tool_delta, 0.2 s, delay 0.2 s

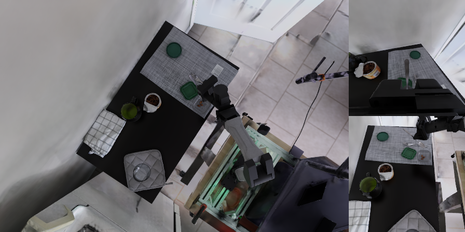R 122 1051 196, -58 51 63, 74 1 67, 5. Camera 1190, 0 100 5, 100 0 0

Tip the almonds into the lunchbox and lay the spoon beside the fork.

R446548509507445494495
